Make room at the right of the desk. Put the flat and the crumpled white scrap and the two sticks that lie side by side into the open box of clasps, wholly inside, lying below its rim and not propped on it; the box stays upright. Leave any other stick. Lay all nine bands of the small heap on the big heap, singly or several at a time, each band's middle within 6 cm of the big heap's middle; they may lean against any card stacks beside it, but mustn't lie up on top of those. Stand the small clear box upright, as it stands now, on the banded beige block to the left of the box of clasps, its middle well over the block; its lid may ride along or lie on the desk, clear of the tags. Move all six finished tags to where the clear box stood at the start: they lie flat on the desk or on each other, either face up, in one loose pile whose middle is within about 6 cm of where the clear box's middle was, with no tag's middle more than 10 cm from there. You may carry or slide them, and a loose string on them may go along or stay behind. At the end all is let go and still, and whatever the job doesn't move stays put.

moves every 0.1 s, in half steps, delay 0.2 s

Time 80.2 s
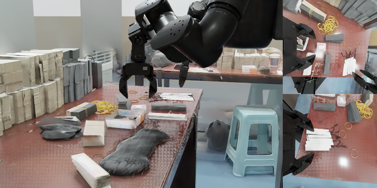C513 R540583621480597489509513599091e606467669 L496576550501591542600501497071e532519457

hold
Le508506502
Le508506502
hold
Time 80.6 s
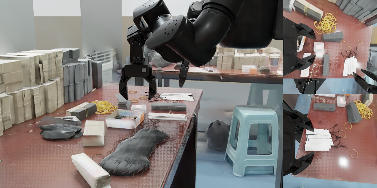C513 R540583621480597489509513599091e606467669 L496578553502591541600500495070e530519461

hold
hold
hold
hold
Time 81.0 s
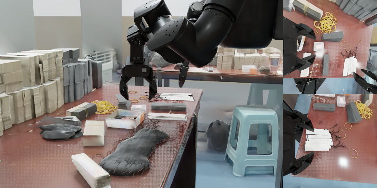C513 R540583621480597489509513599091e606467669 L496578553502591541600500495070e530520462

hold
L502512516500500500494
L503526534500500500494
L507530528500502500495
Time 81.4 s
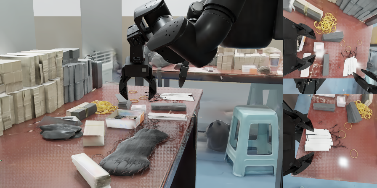C513 R540583621480597489509513599091e606467669 L496578554502591541600500495070e531520462

L506528514
L502526502
L502526502
L500524500
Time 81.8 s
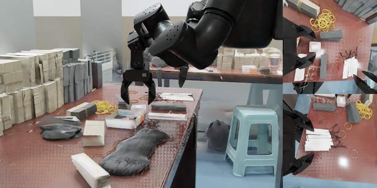C513 R540583621480597489509513599091e606467669 L497584558502591541600500494065e532522466

L502524500e522512503
L500514498500500500475e518510504
L504508500500498498475
L500502500500498500480
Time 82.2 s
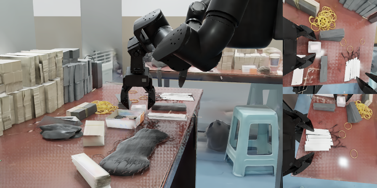C513 R540583621480597489509513599091e606467669 L497588558502591541600501494062e535523467

L500500500500500500488
L500500498500500500488
L500500498500500500488
L500488498
L500476498
L494458496
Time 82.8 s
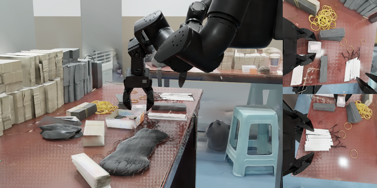C513 R540583621480597489509513599091e606467669 L497588558502591541600500495052e535524467

L492448490
L492464492
L494486498
hold
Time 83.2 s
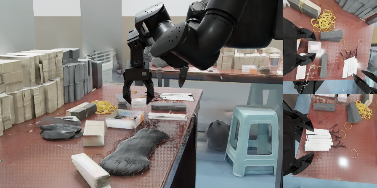C513 R540583621480597489509513599091e606467669 L496581557502591541600500495052e533522465

hold
L485474474
L475450449
L446458409500494502490
L435480383500492502490
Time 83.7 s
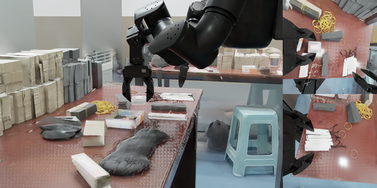C513 R540583621480597489509513599091e606467669 L496577553503591541600499494052e532520462

L431498366500490502490
L435500365500492502490
L433502364498492500490
L431500364498490500490
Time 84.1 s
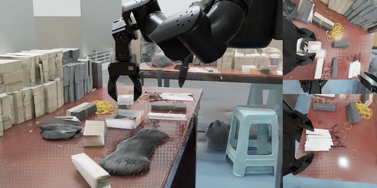C513 R540583621480597489509513599091e606467669 L484573532501591542600500497052e534514446

L433500364498490502490e531472449
L435502365498490502490e527474457
L449514391500492500490
L460522415
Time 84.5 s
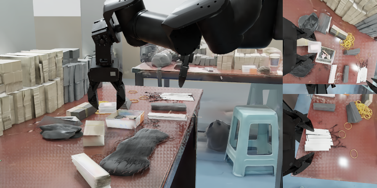C513 R540583621480597489509513599091e606467669 L472573506499591542600500502052e540508434

L479534452
L489538476
L498524494500498500514
L502510500500500498514
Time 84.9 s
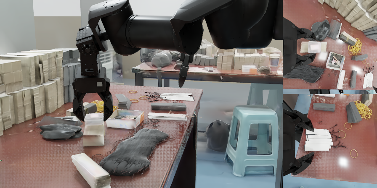C513 R540583621480597489509513599091e606467669 L465578492498591541600500505052e542505431

L500502500500500500512
L500500502500500500505
hold
hold
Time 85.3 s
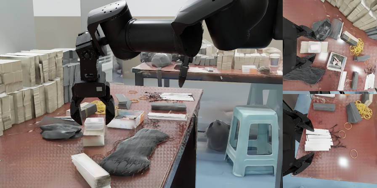C513 R540583621480597489509513599091e606468669 L465580491498591541600500505064e542506431

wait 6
R488518504500498500500 L500472490
R476536507 L500444480
R480540504 L497426454
R492536502 L501426438
R502528500 L500422410
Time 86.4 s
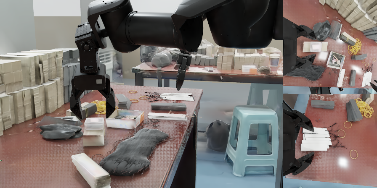C513 R537587622480597489508513599091e604471668 L465573489499591542600499505065e543502428

R506520500 L502418392
R506510500 L498436406
R506506500 L498456430
R506502500 L501480466
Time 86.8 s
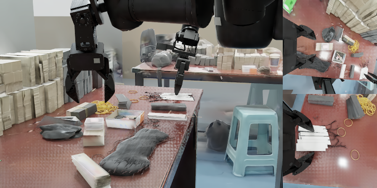C513 R536592622479597489508513599091e602474668 L466558473499591542600499505065e547492420

R506502500 L500492486
R506502500
R506502500
R506502500
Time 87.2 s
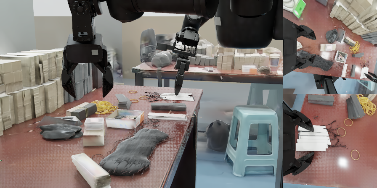C513 R536592622479597489508513599091e602474668 L466554467498591541600500505065e549489417

R506502500
R504502500
R504502498
R504502500
R504500498
R502498496
R502498480
R497498464
R493496450
R493496448
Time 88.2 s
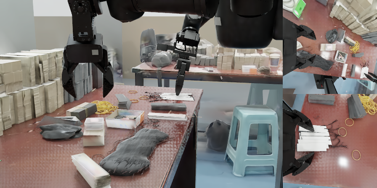C513 R537592621480597490508512599092e602475668 L466554467498591541600500505065e549489417

R491498454502498500500
R491500460506500500500
R491504472514502500500
R494508484522504499500
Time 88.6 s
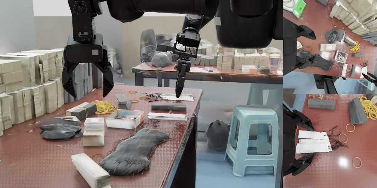C513 R536592613481598492508510599092e599480666 L466554467498591541600500505065e549489417

R496500490512502500493
R498492494502500500494
R500500500500500500500
R500500500500500500504
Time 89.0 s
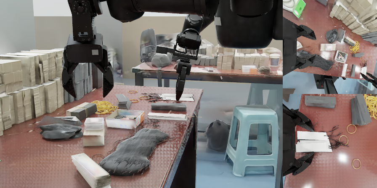C513 R536593611482598501510501600090e596485665 L466554467498591541600500505065e549489417

R500498506
R498504496
R494504492
R494502494
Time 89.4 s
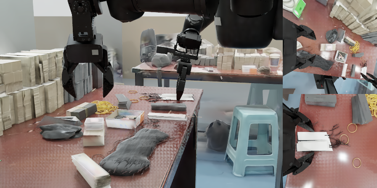C513 R537593612482598502510499600091e596485665 L466554467498591541600500505065e549489417

R494500500
R494500500
R492498500
R492496500500502504500
R490494500500502504494
R492494498498500502494
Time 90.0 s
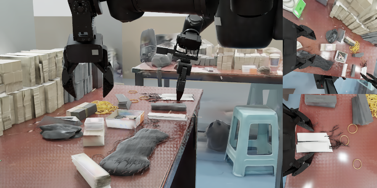C513 R536593611482598502510500599093e596485665 L466554467498591541600500505065e549489417

R492494498498500500491
R494494500500500500493
R494492500500500502490
R494492500500500502491
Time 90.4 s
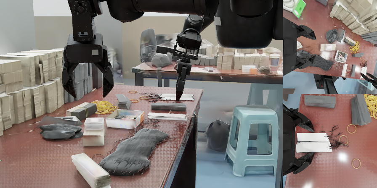C513 R536593611481598502510500599088e596485665 L466554467498591541600500505065e549489417

R494494504500500502484
R496494506500500500487
R496496506500502500476
R494494504500502500480
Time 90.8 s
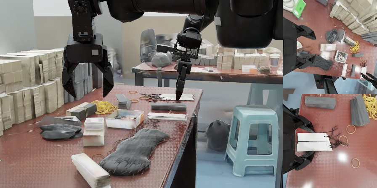C513 R536591611481598502510500600076e596484665 L466554467498591541600500505065e549489417

R494496502500500500484
R494496502500500502484
R494496502500500502484
R494492502
